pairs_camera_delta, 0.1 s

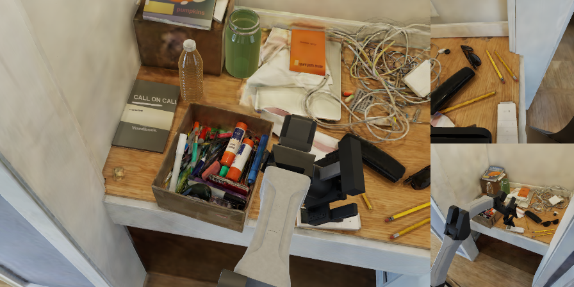R 240 115 793, 83 31 46, -7 89 -46, 74. Camera 816, 0 -54 -84

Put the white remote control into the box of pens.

position x=-9 y=+15 z=+24 rotation rx=-0.9 ry=+1.1 rz=+0.6 grip=-1
